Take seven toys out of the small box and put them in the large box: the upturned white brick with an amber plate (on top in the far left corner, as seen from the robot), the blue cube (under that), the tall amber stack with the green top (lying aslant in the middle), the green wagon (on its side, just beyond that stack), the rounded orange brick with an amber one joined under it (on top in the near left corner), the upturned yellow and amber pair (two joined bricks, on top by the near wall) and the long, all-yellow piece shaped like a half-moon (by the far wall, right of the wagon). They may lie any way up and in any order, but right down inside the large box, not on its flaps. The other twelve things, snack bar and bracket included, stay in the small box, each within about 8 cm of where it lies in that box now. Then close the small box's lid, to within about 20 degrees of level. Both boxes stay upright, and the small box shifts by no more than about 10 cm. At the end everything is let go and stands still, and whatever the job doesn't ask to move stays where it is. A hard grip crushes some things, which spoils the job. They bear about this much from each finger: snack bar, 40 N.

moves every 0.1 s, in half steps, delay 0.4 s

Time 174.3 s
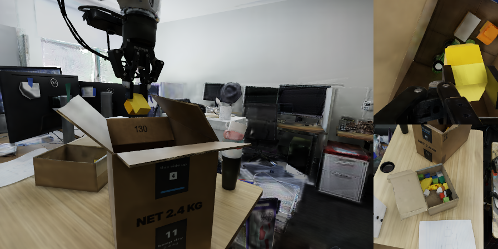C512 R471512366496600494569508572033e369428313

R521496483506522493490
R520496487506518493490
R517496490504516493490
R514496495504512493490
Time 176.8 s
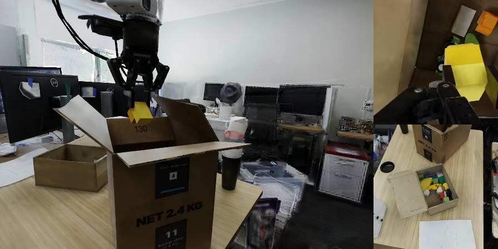C512 R473518362496600501580503560033e369428312

R518594517514494502490
R524592519515494500490
R529592522516496500490
R533590525517498498490
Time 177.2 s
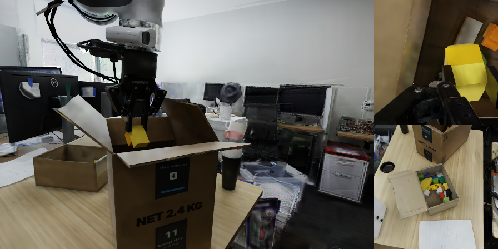C512 R472532362493600506579502561033e372428313

R530592527516504500490
R526594526516506502490
R522596525517514507490
R520594524516518509490
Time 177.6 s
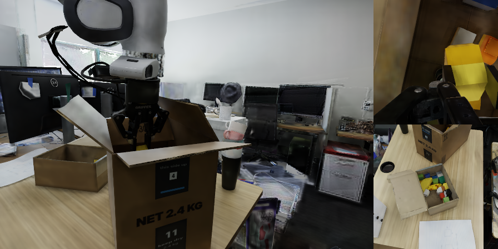C512 R474545365493599515579496561033e377429317

R516570517511514507490
R519562515508518510490
R520552518507522512490
R524544519507522512490
